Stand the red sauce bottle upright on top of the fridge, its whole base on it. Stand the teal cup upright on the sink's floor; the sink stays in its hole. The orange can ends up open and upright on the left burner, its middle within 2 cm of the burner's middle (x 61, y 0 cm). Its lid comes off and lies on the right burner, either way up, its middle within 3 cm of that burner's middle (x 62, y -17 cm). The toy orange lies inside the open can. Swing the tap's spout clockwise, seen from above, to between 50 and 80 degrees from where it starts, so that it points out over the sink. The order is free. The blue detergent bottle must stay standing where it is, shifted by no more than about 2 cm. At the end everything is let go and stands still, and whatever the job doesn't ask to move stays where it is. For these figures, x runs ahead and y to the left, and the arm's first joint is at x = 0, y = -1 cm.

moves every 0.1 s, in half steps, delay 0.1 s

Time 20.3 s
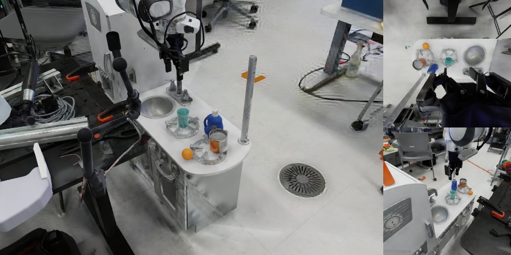C540 R485659510497600499442500581070e420510465

R538584500
R533586505
R530588509
R526572512
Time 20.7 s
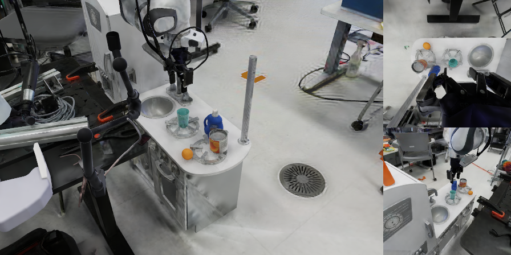C540 R487669506497600499442499581070e425517466

R523566514
R521558517
R519554517
R517552517
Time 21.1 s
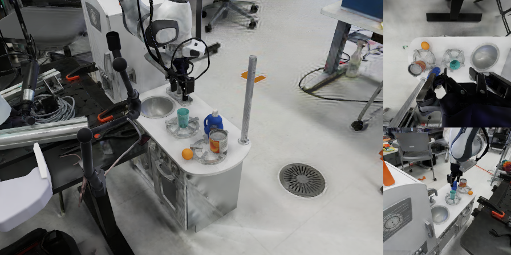C540 R488676506497600499442499581070e427523467

R517548517
R517544515
R517542515
R515540516
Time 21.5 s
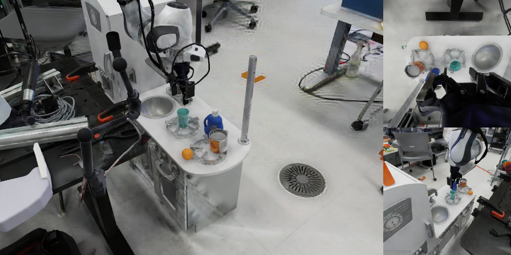C540 R488680506497600499442499581070e428526467

R514540514
R512534514
R512528514
R512524514
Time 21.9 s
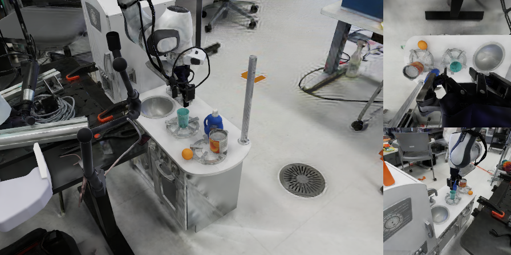C540 R488682507497600499442499581070e429529468

R512520514
R512520514
R510518513
R506514509
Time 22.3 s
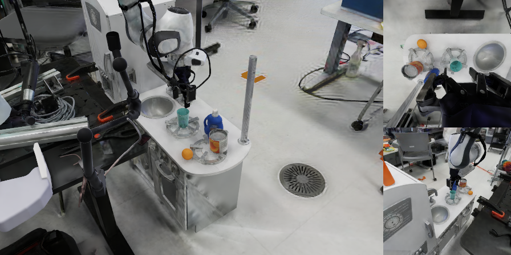C540 R490684507498600499442499581070e429530468

R503508508
R499502506
R499498504
R498496500
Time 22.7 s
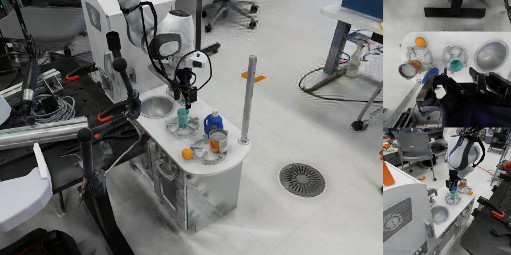C540 R490685509498600500441499581070e429532469

R498496498
R497496496
R497496496
R497496496
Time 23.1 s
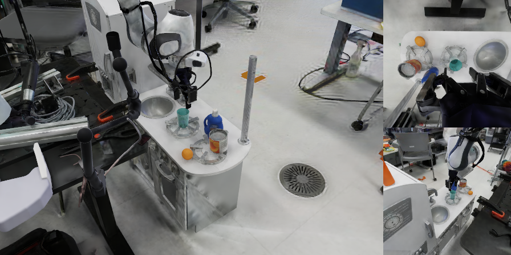C540 R490685509498600499441499580070e429533469

R497496496
R497496496
R497496496
R497516496
R497536496
R497552496
R500560498
R507560503
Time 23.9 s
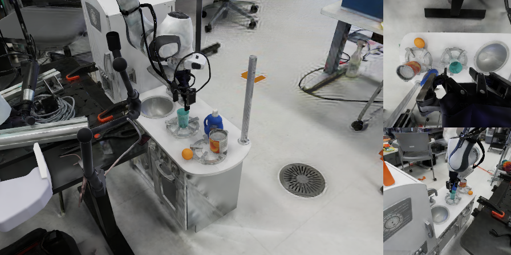C540 R489689508497600499440499580070e430535469

R511546504
R513538506
R515532506
R515532506
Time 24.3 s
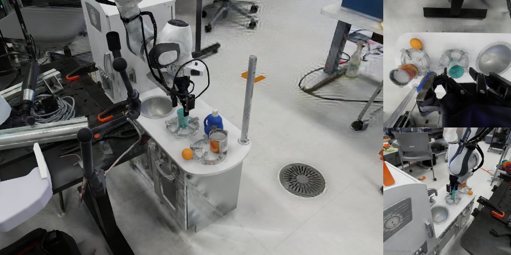C540 R488694508497600499440499580070e430539470

R513532504
R511534502
R511534502
R511530502
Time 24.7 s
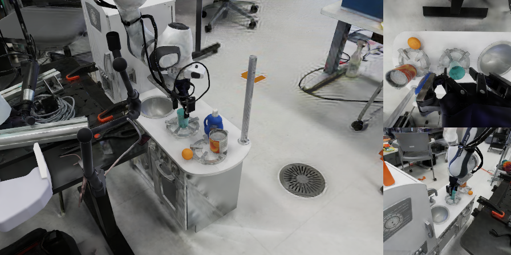C540 R488697508497600499441499580070e431542470

R511524502
R511518502
R511514502
R511512502
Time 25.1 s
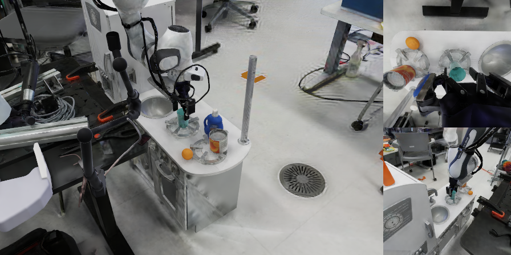C540 R489698508497600499441499580070e431544470

R509510503500500498460
R506508501500500498460
R502506502500500498460
R500502500500502498460
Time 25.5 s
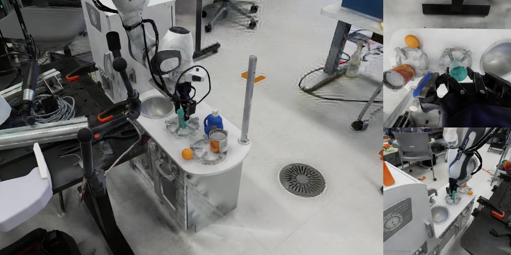C540 R490700508498600499441500580048e431545470

R500500500500500500460
R498500500498500500460
R498500498498500500460
hold
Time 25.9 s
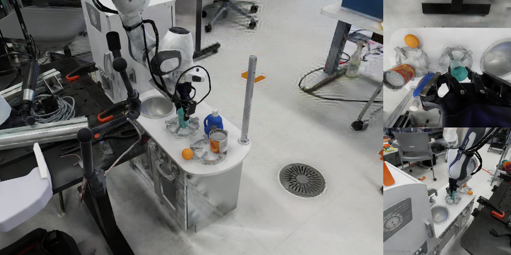C540 R490699508499600499441500581048e431545470

hold
hold
hold
hold
hold
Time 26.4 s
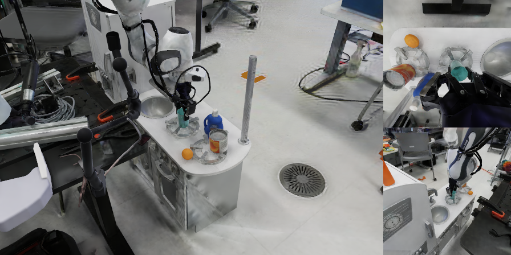C540 R490699508499600499441500581048e431545471

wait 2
R498476498
R498452498
R482424513
R466400530
R443410548
R425430559
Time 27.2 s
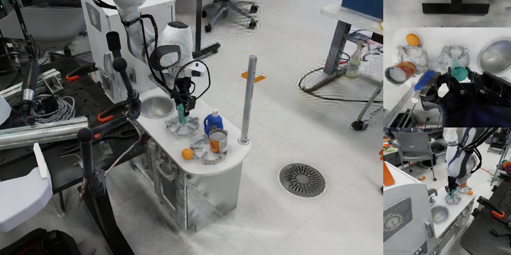C540 R489692513500600499441500581048e429541472

R412456559
R428472540
R436480539
R442480544
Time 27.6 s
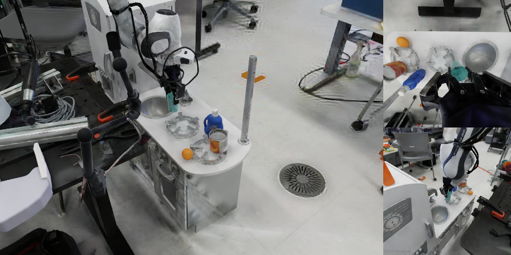C540 R478690522499600498440501580048e424536478

R440480555
R451478547
R450482553
R449486557
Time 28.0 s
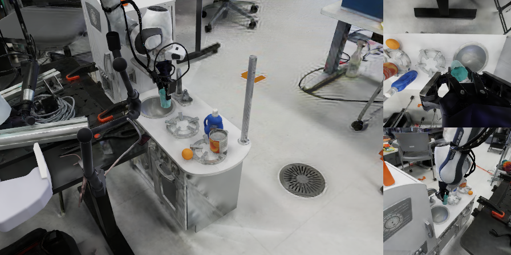C540 R471690531499600498440501580048e420536483

R446490566
R459490556
R468516550
R475542543
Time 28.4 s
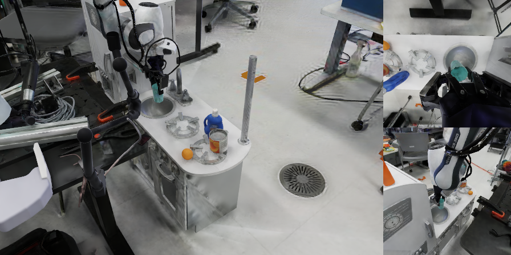C540 R463689539499600498440501580048e416537487

R483552533
R492574524
R499584516
R504576513
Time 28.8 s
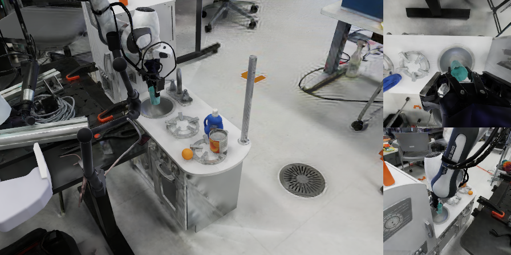C540 R460699542499600497440501580048e414544490

R508572513
R509562515
R509552517
R507544515
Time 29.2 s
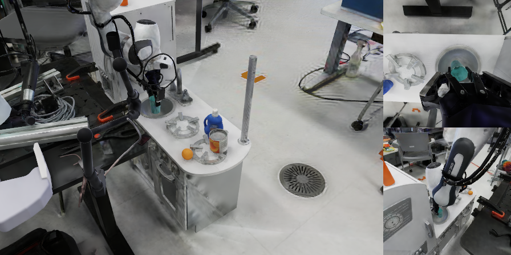C540 R460709542499600497440502580048e414554490

R507536515
R504528513
R504524512
R504516512
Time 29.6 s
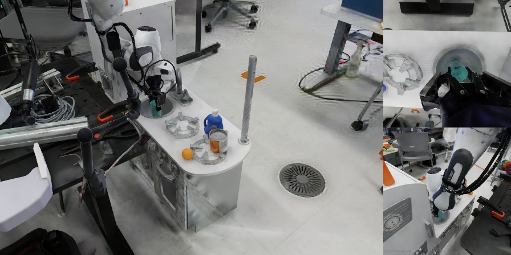C540 R461714542499600497440502580048e414560490

R504514510
R504514510
R501516508
R501512506
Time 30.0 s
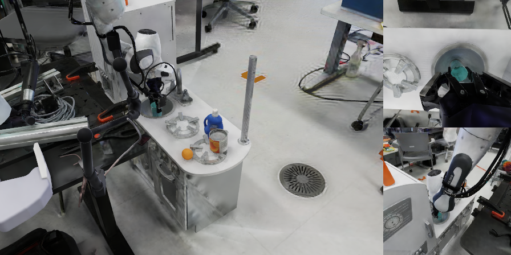C540 R461717543500600498440502580048e414563490

R501508506
R501502506
R499502504
R498502502
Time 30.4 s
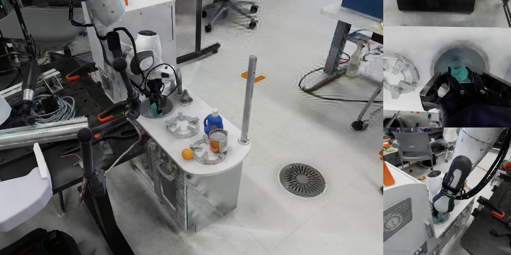C540 R461718543500600498440502580048e414564490

R498502502503502504518
R498502502503502504518
R498502502502500502518
R498500502500498502512
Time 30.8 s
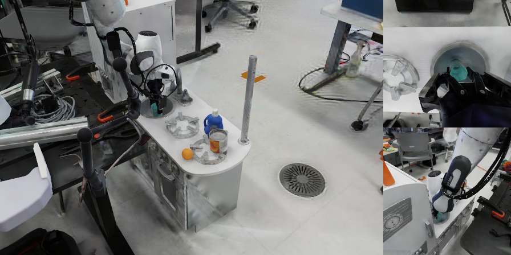C540 R461718543499600498442501581063e414565490

R498498502
R499496504
R498496502
R498496502
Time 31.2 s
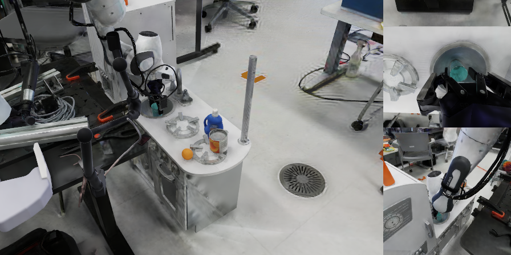C540 R461718544499600498441501581066e414565490

R496496501
R496498501
hold
hold
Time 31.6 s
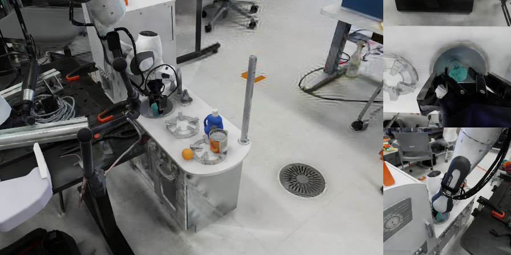C540 R461718544499600498441500580066e414565490

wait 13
R500464500
R500430498
R499396494
R498372486
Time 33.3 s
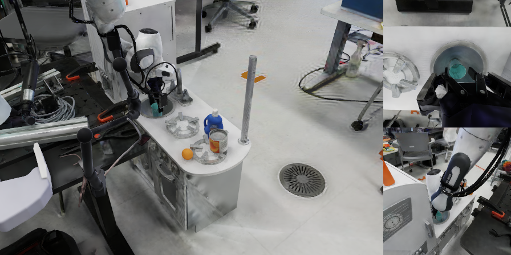C540 R462712545499600499441500581066e414559490

R500358465
R504352449
R517378428500490500487
R529406418500480500487
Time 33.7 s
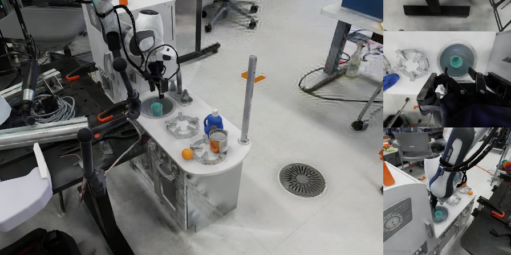C540 R464693541499600499440500580063e416542488

R536432413500474500490
R545450416502470500489
R550460421502470498489
R555462428504470497489
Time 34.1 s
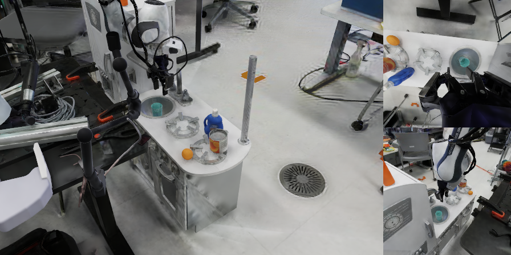C540 R470684528497600497431500572044e420530480

R541472453503478495500
R543474456503478495489
R549476453503474495489
R558476446503470495491
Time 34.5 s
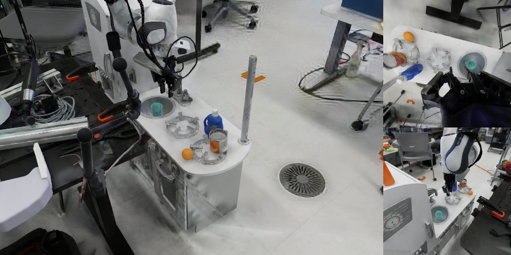C540 R477681519497600498423499563030e424526473

R548480458501478496500
R553484453501480496500
R557486450501478496500
R564486443501476496500
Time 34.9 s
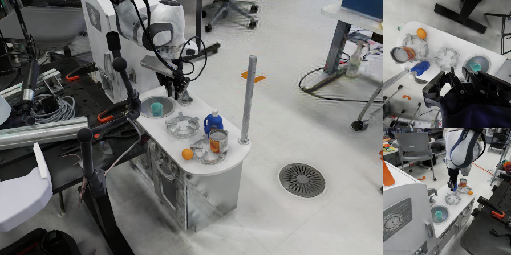C540 R484678510498600498416499554030e428525467

R552488457499482496500
R559492454500482498500
R565494455500480498500
R577496449499476496500
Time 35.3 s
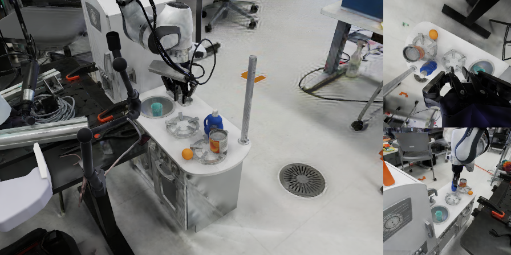C540 R490677502497600498411498546030e431524460

R565498463499482496500
R570504458501482496500
R572510456501480496500
R583512448501476496500
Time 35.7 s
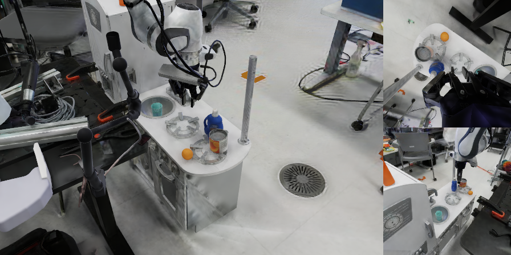C540 R498675494497600498407498538030e433525454

R571516462499482496500
R575526461499480496492
R576534459497476494492
R580538456497474494494
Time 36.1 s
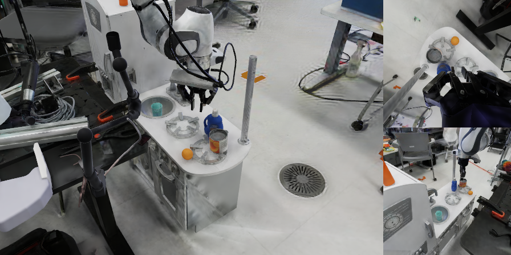C540 R506675486498600498404498528022e436527449

R571536466499480494500
R568536468499482494490
R561536474499482492490
R557534476497484492493
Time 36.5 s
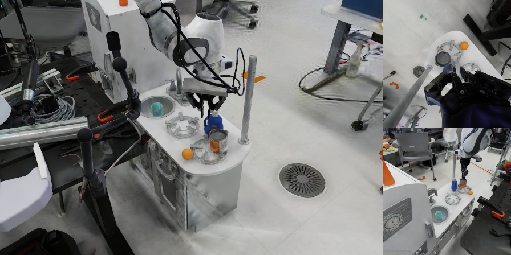C540 R512678479499600497402499518012e438531445

R552534481497486494500
R548530484497488494500
R544528487497490494500
R541526489499492494500
